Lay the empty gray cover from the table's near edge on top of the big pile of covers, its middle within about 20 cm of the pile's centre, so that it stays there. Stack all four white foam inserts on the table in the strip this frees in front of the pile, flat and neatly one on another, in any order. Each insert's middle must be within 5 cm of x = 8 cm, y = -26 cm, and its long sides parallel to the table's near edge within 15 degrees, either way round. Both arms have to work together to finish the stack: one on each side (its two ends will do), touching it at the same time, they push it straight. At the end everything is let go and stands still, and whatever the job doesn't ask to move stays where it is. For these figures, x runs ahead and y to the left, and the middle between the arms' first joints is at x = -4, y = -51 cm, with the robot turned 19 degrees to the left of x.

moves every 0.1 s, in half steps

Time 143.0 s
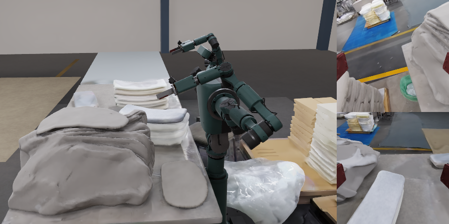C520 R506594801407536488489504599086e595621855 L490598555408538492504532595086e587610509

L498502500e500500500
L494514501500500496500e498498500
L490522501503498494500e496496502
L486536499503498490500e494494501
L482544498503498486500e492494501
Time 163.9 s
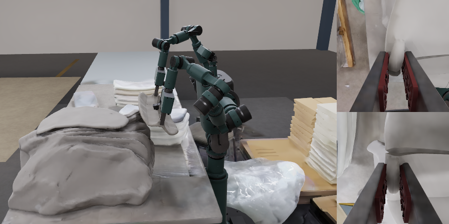C520 R481638699480598498506500400009e541554757 L492639591480598500492498600010e544584531

R481490506 L483490504500502502490
R475492508500500502492 L479488506
R473492507 L477486506500500502490
R475490506 L477488506
R475490506500500502492 L477488506498500502490
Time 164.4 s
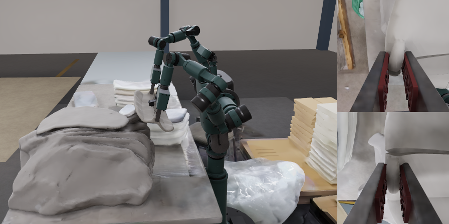C520 R475636701478598498507500400009e537554758 L487636592478598500492498600010e542582534

R473492507 L477488506
R475492508500502502492 L477488506500502502490
R479492506 L481490504
R477494506500500502492 L481492504500500502490
R475494508 L478492504
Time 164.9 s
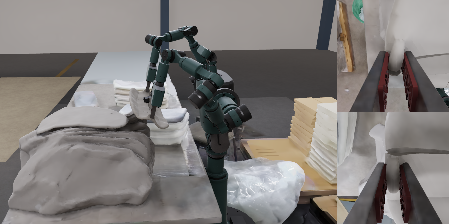C520 R468634702477597498507500400009e534555758 L481633594476597500492498600010e540580537

R473494507500502502492 L476492504
R473494505 L475492506500502502490
R473494507502500502492 L475492506
R473494507 L475492506498500502490
R473494507500502502492e476504514 L475492506
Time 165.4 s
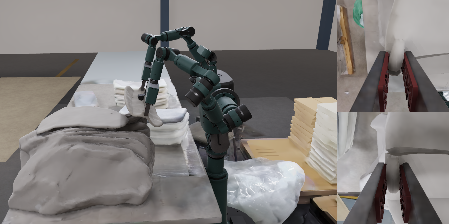C520 R461632704475597498507500400009e530556758 L474630595475597500493498600010e536579541

R479496506e478502516 L481494504
R479496506500500502492 L479494504500500502490
R475496508 L476492504
R473494507 L475492506
R473494507500502502492 L475494506500500502490
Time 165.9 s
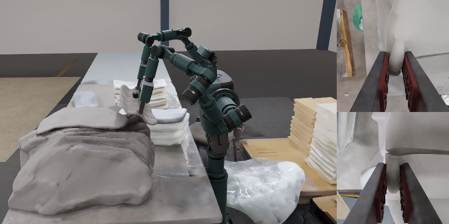C520 R455631705474596498507500400009e525557760 L468628597474596500493498600010e533578545

R473496507 L475494506
R473496505500500502492 L475492506498502502490
R473494507 L475492506
R477496506e477506512 L481494504500500502490
R477500506500502502492e476506514 L481494504
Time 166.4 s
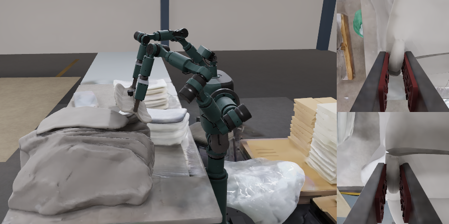C520 R448630707472596498507500400009e520559761 L462626598472596500493498600010e530577549

R473500507 L476494504
R473500505500502502492 L475494506500500502490
R473502505 L475492506
R471502505500500502492 L475492506
R473502507 L475494506498500502490
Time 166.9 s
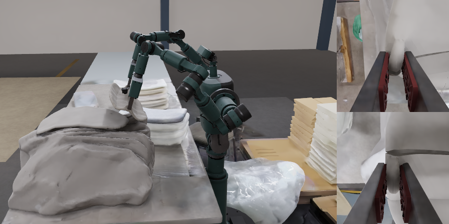C520 R440630708471596498507500400009e515562761 L455624600471596500493498600010e527577554

R473500507500500502492 L475494506
R477500506 L479494504
R479506504e477510510 L479496504500500502490
R476512504500502502492e473512509 L476498504
R473514505 L474498503
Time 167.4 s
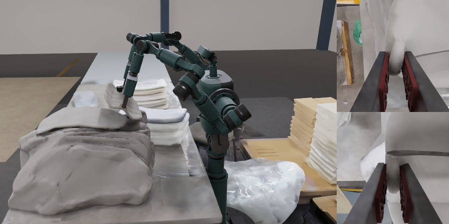C520 R434631709469595498507500400009e510565762 L448623601469595500493498600010e524577558

R476512504 L475498506500500502490
R476512504 L475500506
R476512504500500502492 L473500505
R476512504 L473498505500500502490
R480510502 L479498504
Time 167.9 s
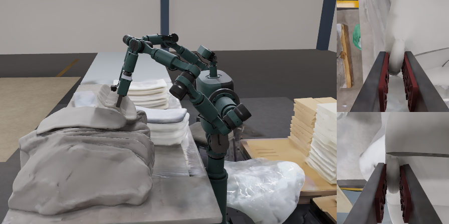C520 R427634710468595497506499400009e505568761 L442622602468595500493498600010e520578563

R482514500 L479504504
R482518500e477514508 L478508504
R482520502e477514510 L476510502
R482522500500500502492 L476510504498500502490
R482522500 L476510504
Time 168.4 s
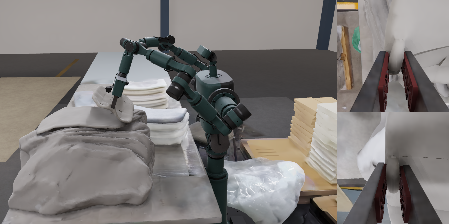C520 R422639710467594497506499400009e500572761 L435624603467595499493499600010e517580567

R482520502 L476510504
R482522500 L476510504
R486516501 L480508502500500502490
R488518501 L482512502
R486522499 L480516502
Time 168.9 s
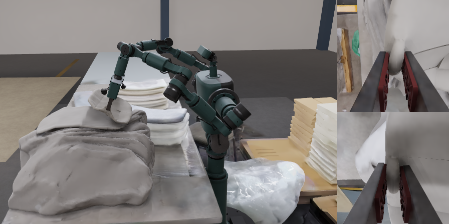C520 R418644710467594498506499400009e497575761 L430627604467594499493499600010e513582571

R484524498e479518506 L478518502
R484524498e479518506 L480518502
R486524499 L480516502
R486524499 L478516502
R486522499 L480518502
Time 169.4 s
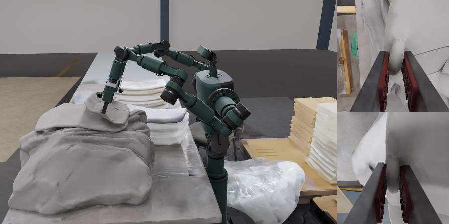C520 R414651710467594498505499400009e493580761 L424632604467594499493499600010e510586575

R488520499 L484516502
R490518499 L486514503
R490516499 L486512501
R490516499 L486512501
R492514499500500502492 L486512503502500502490
